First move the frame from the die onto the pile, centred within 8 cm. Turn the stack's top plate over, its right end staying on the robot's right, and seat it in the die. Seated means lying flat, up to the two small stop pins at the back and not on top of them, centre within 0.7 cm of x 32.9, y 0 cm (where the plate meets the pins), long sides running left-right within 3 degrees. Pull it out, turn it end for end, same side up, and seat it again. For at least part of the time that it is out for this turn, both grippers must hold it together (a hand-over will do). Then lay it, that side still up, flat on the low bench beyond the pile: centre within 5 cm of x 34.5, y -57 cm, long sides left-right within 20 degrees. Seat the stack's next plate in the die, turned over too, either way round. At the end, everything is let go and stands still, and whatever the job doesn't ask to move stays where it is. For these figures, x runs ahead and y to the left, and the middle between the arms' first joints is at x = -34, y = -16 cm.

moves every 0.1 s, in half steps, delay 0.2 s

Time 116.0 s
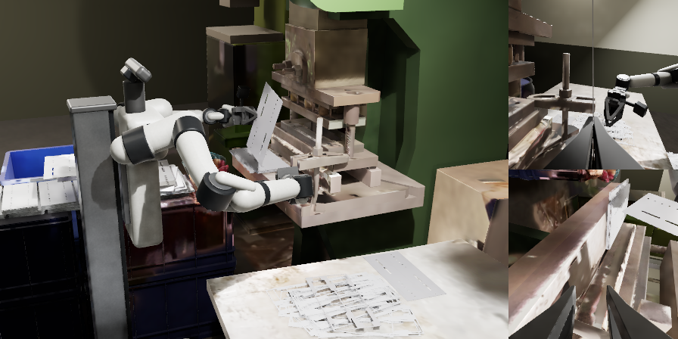C522 R523683683483534592487406532025e479650582 L505646750550477416413486452001e391656769

R468456541512482487500 L498496495486508523500
R472454538513484488500 L498498495488508519500
R473450528517488485500 L500498496486508523500
R472446525523490481500 L500500496483508530500
R468444526527490481500e487554510 L498500495485508533500
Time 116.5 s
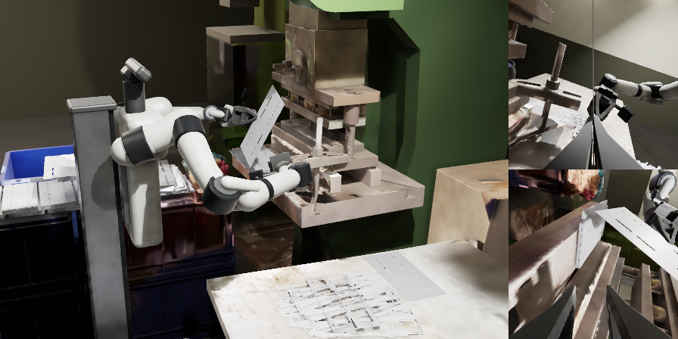C522 R517674693473528592475406522025e481655587 L504648748548477416415464461001e392651771

R471452523528494483500e482568517 L499500497485506533500
R469458524528496485500 L498504499484506534500
R468456526528496483500 L496504498486506535500
R470456535526498483500 L497502497486506533500
R470464542521498487500e485568548 L495500496489506528500
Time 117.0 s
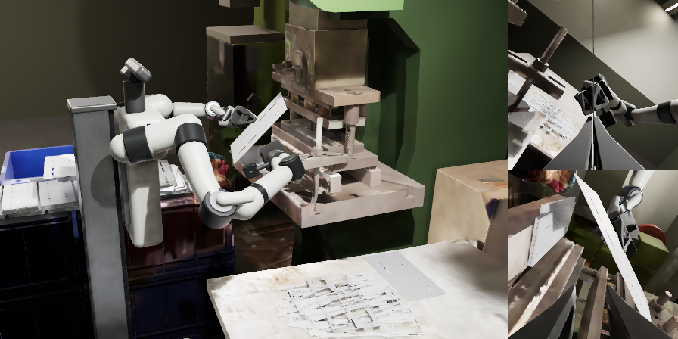C522 R510662698472512595459409500025e478666589 L503650746549478416428435476001e394646772

R475474535514498493500e487562549 L496500498492504520500
R483488532508500497500 L494502498494504521500
R486496529 L494502498492504525500
R488500530 L494500498493504523500
R493496517 L497496501495502511500
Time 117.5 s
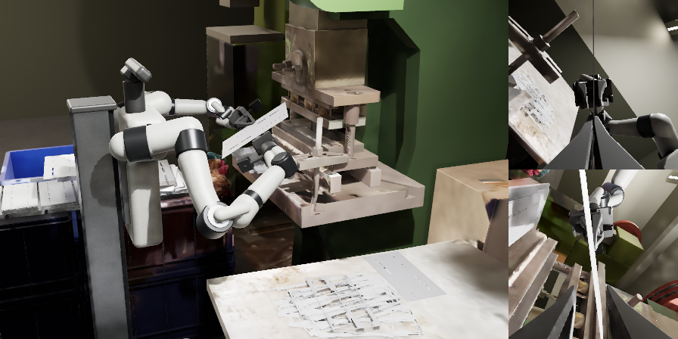C522 R505656707472501596453413488025e476678598 L502652745550482415445417486001e395643772

R497494514 L500494500
R496498516e500514522 L500494500
R495498517e499516523 L500494500
R496500516 L500494500
R497504514 L500496500
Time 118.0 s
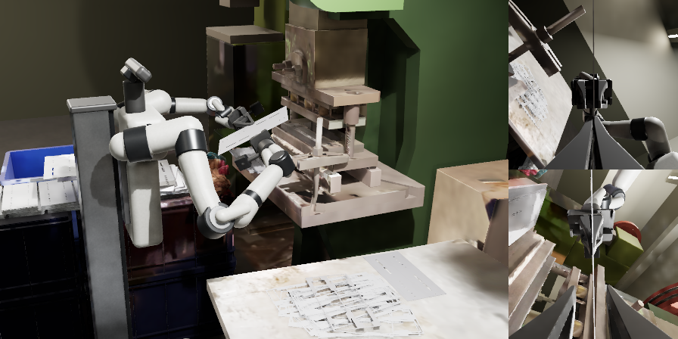C522 R504655712472501596453413487025e476680601 L501653745550483415452413489001e396642772

R494502515 L500496500
R498500510
R500500504
R501500503
hold
